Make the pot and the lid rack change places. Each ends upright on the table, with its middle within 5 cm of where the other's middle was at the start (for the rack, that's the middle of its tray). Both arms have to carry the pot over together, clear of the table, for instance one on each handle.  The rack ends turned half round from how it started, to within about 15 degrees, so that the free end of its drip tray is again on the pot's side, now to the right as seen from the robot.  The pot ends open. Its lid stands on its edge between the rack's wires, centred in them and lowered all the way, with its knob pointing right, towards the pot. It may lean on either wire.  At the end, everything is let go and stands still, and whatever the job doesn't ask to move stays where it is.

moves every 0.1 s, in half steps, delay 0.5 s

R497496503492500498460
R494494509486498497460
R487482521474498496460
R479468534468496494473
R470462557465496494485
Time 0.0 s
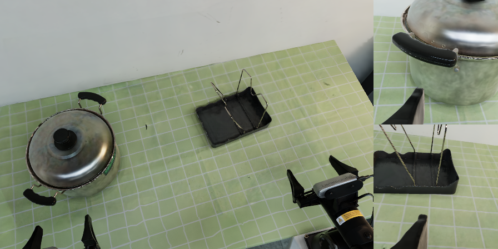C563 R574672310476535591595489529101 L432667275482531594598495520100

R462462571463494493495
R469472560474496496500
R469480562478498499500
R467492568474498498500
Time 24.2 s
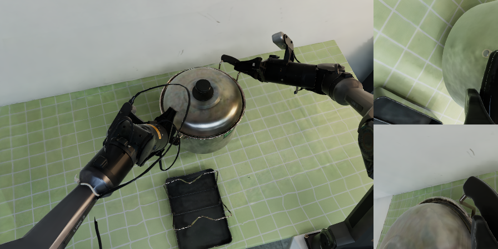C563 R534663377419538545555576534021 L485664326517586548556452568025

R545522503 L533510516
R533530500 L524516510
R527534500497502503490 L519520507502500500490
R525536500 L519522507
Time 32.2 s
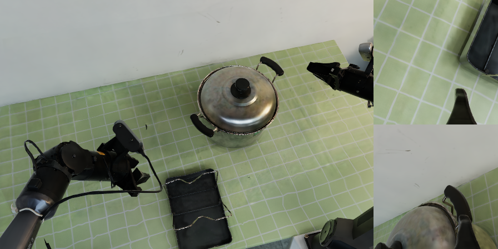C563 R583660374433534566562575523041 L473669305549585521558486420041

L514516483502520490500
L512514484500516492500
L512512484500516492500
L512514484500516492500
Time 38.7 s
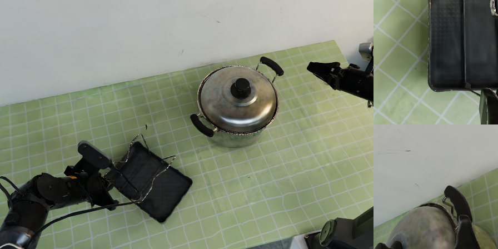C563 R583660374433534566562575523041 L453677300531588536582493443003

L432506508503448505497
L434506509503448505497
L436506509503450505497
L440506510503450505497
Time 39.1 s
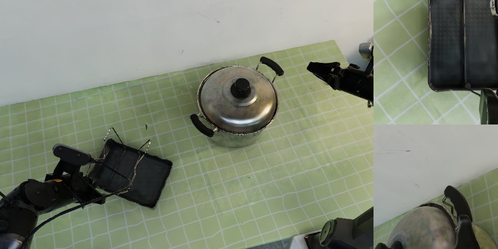C563 R583660374433534566562575523041 L442677301521588542594493467003

L446508510503456505497
L454510510503464505497
L461510509503470505497
L465510510503474505497
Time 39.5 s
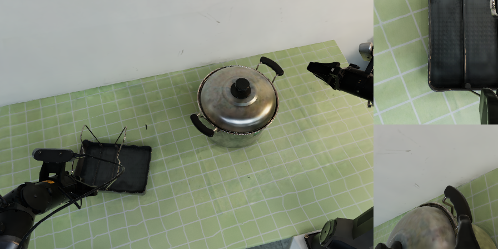C563 R583660374433534566562575523041 L433678301509589545600493494003

L469510511503476505497
L472510512503480505497
L474508512503482505497
L474508514505482505497
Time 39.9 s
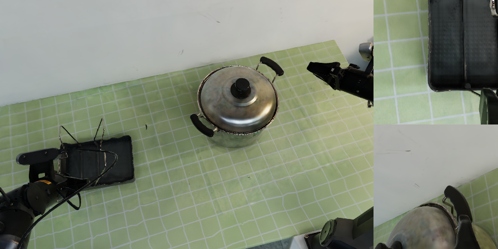C563 R583660374433534566562575523041 L427679302497589545598494517003

L480506514505488505497
L486502515505494505497
L490500514505500505497
L492500515505502505497
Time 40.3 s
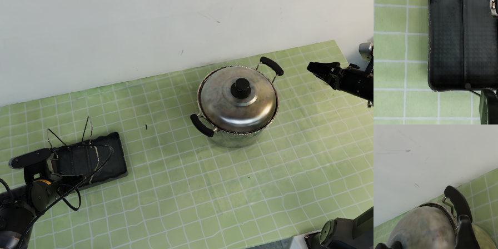C563 R583660374433534566562575523041 L423680301491590543595494531003

L493500513505502505497
L493500513505502505497
L493500511505502503497
L496500507
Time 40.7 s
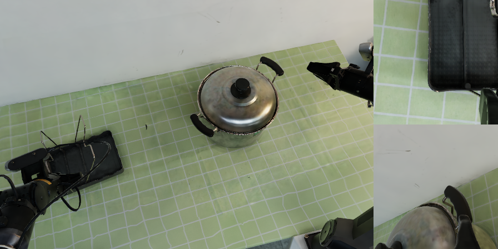C563 R583660374433534566562575523041 L421681301487590542592495538003

hold
hold
hold
hold
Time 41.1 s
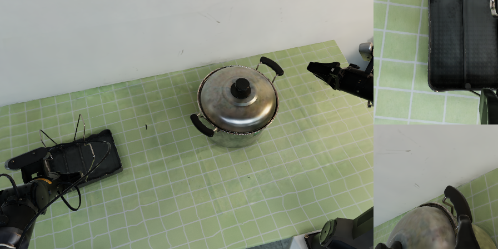C563 R583660374433534566562575523041 L420681302486589543592496538003

hold
hold
hold
hold
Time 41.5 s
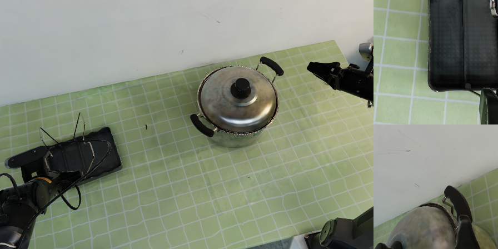C563 R583660374433534566562575523041 L420680303486588545593496537003

L500508500
L500518500
L500520500
L500520500
L500512502
L500510502
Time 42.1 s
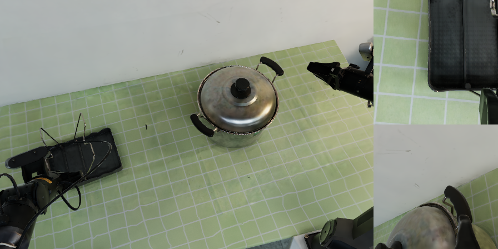C563 R583660374433534566562575523041 L420681303486588544593496537003

L500508498498500500537
L501506496498500500537
L501506494496500499527
L502508492496500499507
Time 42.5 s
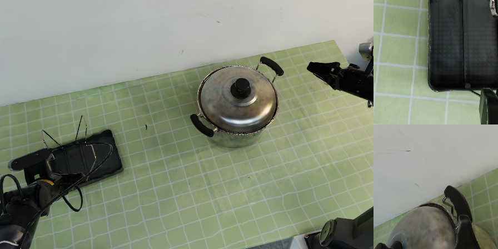C563 R583660374433534566562575523041 L420684303486588545593496537003

L502508492
L502508492
L501506494
L504494482501498502500
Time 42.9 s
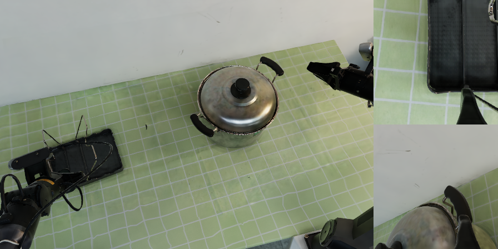C563 R583660374433534566562575523041 L420684304486588546593496536035

L508482473507498504500
L512458458517498508500
L518438453524502512500
L530428460526508512500
L540428471524514510500
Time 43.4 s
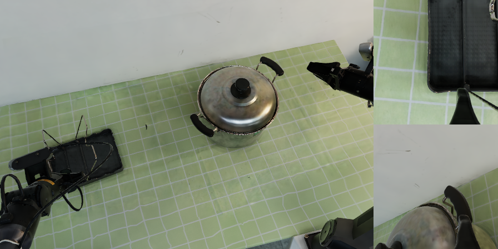C563 R583660374433534566562575523041 L420684304486588546593496537038

L552438498519522509523
L559448520513526505523
L553460529509524504512
L554458542509526504500
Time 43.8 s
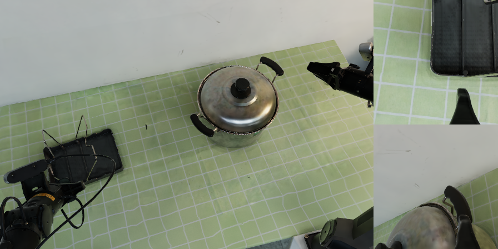C563 R583660374433534566562575523041 L422678297482583553592495538038

L560462549507528504500
L565464555508530502500
L546474540505522503500
L550478541506522501500
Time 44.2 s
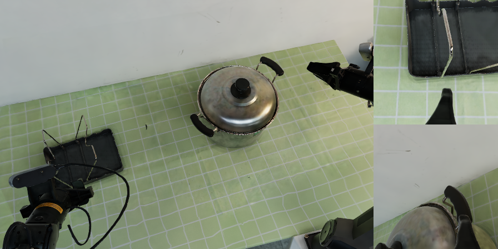C563 R583660374433534566562575523041 L430669297487577563596495527061

L560474549510524500500
L572470559513528499500
L555474544513520499500
L558474543513520499500
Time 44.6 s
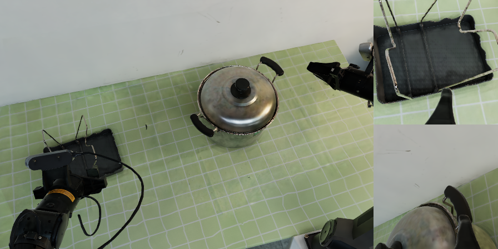C563 R583660374433534566562575523041 L439664304495575566599495513061

L565474546513520497500
L577472556515524497500
L558474543513518499500
L560476541513518497500
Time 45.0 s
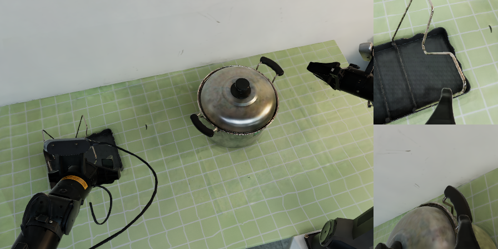C563 R583660374433534566562575523041 L448662311503573568600496500061

L568476543513520497500
L580474550515524497500
L563476538513518497500
L563478536515516495500
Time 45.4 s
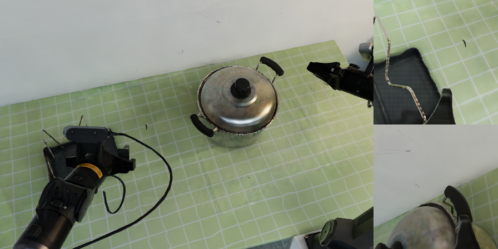C563 R583660374433534566562575523041 L456661317510570570599495491061

L571478538515518495500
L584476545517520496500
L564476534515516497500
L566478532515516495500
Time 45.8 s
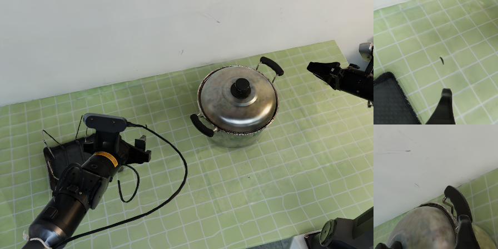C563 R583660374433534566562575523041 L467659324519566572598494479061

L572478536517518496500
L587478541520520494500
L567478530515514495500
L567478528516514494500
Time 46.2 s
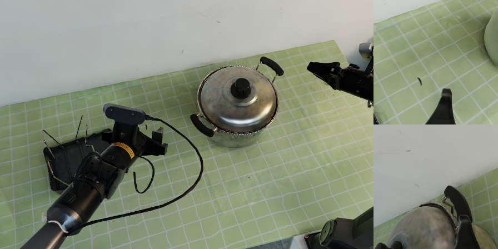C563 R583660374433534566562575523041 L476658329526563573596493472061

L575478530518514494500
L588478536522518493500
L568478525518514494500
L570476525520512494500
